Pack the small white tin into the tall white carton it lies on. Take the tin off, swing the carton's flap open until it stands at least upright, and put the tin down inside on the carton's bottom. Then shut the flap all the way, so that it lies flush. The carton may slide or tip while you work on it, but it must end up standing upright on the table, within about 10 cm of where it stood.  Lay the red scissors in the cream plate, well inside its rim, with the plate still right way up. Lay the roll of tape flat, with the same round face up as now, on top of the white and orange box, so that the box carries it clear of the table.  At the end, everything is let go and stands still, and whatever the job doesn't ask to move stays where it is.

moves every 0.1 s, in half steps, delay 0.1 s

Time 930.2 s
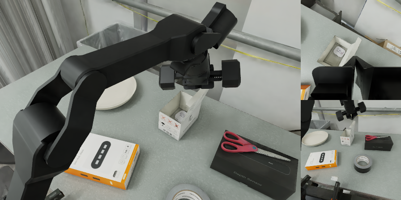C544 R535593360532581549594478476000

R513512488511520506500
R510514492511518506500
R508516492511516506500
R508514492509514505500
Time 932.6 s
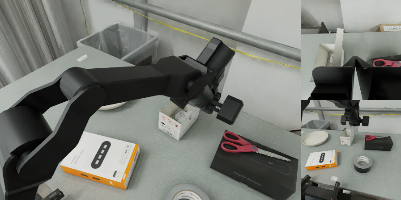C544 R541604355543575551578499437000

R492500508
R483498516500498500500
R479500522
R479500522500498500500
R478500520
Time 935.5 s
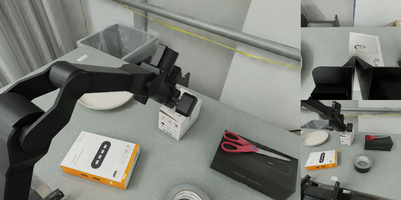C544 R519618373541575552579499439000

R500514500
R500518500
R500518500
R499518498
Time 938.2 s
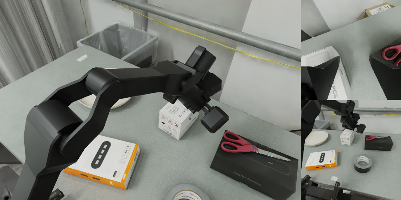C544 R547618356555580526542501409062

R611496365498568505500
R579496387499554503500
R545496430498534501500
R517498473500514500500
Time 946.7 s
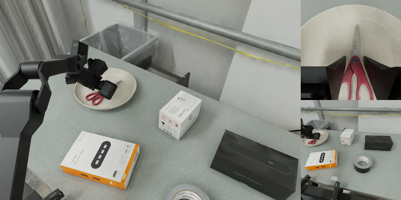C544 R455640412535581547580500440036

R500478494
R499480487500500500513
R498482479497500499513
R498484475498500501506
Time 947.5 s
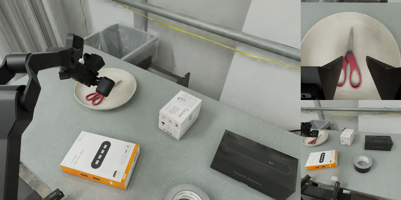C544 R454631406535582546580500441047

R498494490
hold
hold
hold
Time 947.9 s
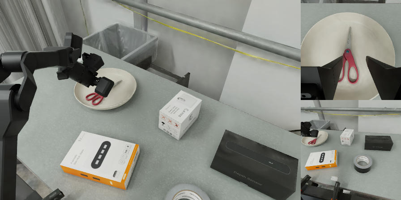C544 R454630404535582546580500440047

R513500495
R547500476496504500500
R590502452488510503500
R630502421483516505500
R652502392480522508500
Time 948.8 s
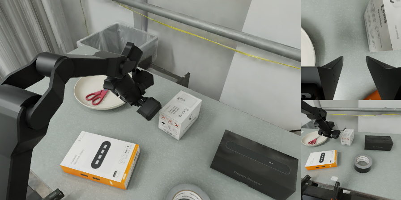C544 R498629368533592522565494424047

R592500298484530524500
R564500303488528524500
R536500321493526525500
R513500343496524521500
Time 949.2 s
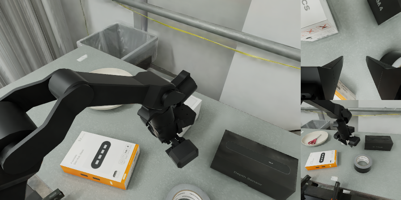C544 R515628329521598506549495413047

R502500374499520518500
R495500409501514513500
R494498448501508508500
R496500480
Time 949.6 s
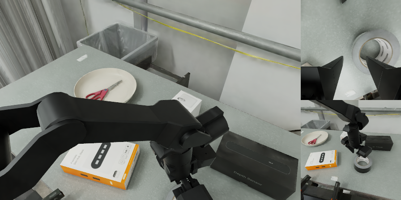C544 R516628306510599504537500407047

hold
hold
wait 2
R502512504
R503524503
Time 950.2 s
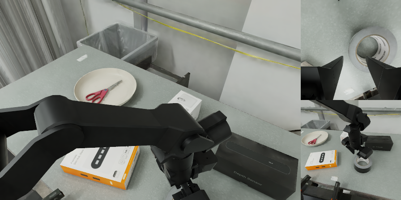C544 R516628304509599504536500407047

R503530503
R503530503
R506528504
R506530504
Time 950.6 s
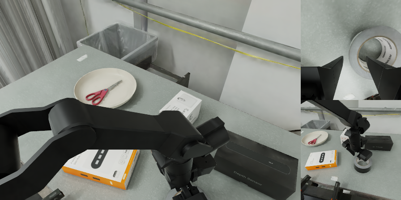C544 R517633305509599504537500407047

R503530503
R503524503
R501514502500498500461
R502504499500498500461
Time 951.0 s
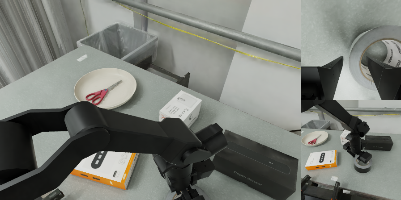C544 R517639306509599504537500407040

R500500500500500500475
R502500499500502500490
R503498501500500500491
R502500499500500500491
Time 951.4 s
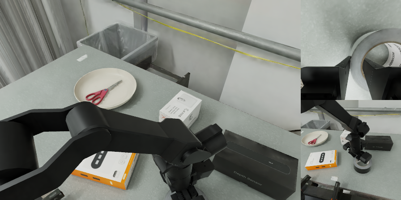C544 R517639306509600504538500407018

R497488499
R494478496
R494470496
R495468498
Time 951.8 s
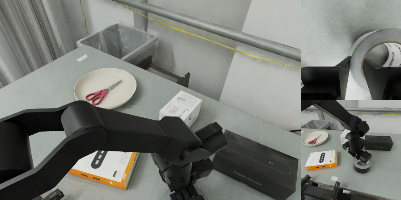C544 R516637305508600504538500407018

R497478499
R500478500
R502472499
R503466501
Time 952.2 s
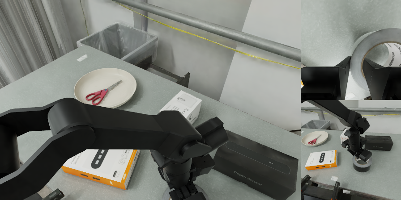C544 R516631305508600504538501407018

R503466501
R500478500
R500490500
hold
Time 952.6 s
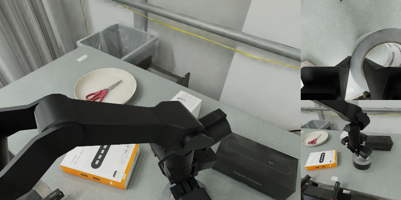C544 R516627305509600504538501407018

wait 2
R497498508500498500490
R476496531500490500490
R447496561500480500490
R418494584500470500490
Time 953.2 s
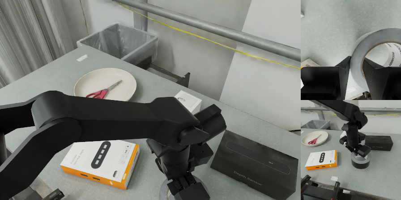C544 R513627309508600504542501409018

R394492594500462500490
R372490594500458500490
R356492585500456500490
R350492571500456500490
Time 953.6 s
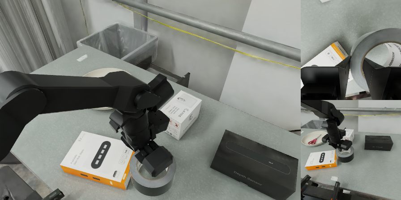C544 R490625327507600507564501424018

R352494550500458500490
R363494535500460500490
R384496518500466500490
R412498508500474500490
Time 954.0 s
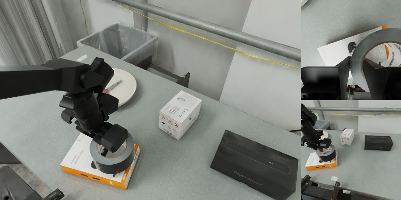C544 R461623337505600508584501445018

R449498502500486500490
R480498499
R496498502
hold
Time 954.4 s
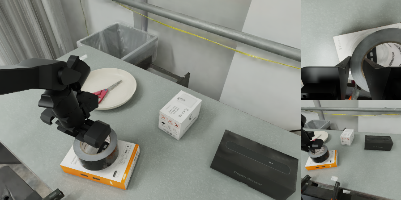C544 R452623337504600509588501453018

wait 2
R501510502
R503520503
R503526503
R503518501
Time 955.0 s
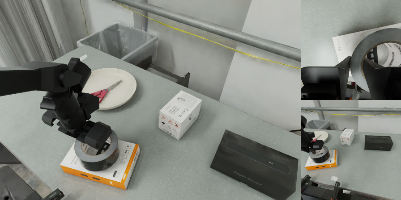C544 R452626338504600509588501453018

R500506500500500500517
R500500500500500500517
R500500500500500500515
hold
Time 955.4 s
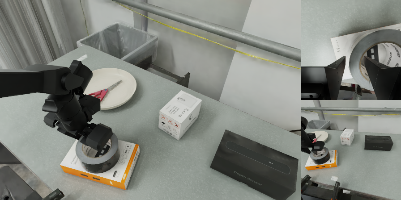C544 R453627338504599509588501453036

R498488496
R498476494
R498470496
R500476494
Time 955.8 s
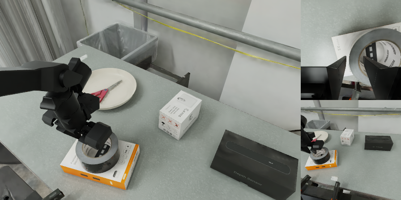C544 R452624337504600509588501453034

R500476494
R498472494
R498476496
R499488498
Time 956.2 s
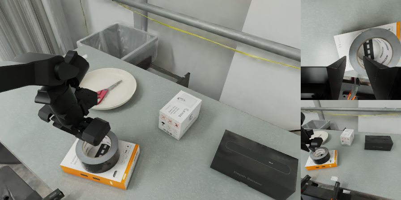C544 R452619336504600509588501453034

hold
hold
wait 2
R517482510509502496500
R558428530534504488500
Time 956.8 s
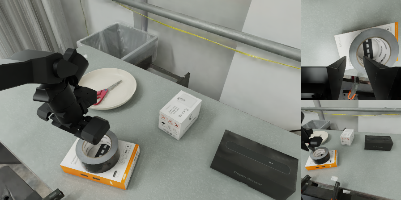C544 R452617336504599510588501453034

R608354542563506474500
R641292526579510456500
R641264490579512444500
R612282458563514444500
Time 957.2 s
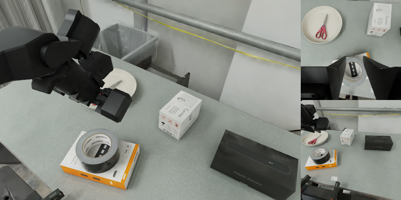C544 R474587342526583549586503449034

R566352455540510460500
R523438477515504483500
R505488496
hold
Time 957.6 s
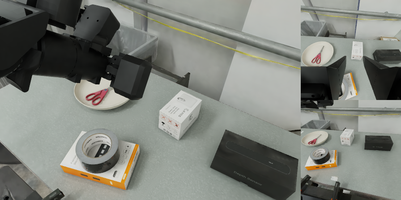C544 R487562337546561565583497444034

hold
hold
hold
hold
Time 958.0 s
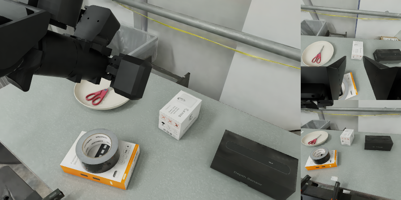C544 R487562337545562565583497445034

hold
hold
hold
hold
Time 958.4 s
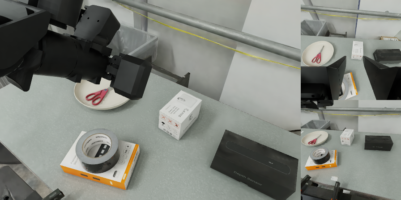C544 R487562337545562565583497445034

hold
hold
hold
hold
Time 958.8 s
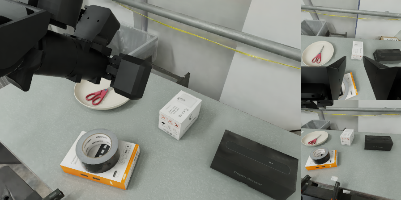C544 R487562337545562565583497445034

done
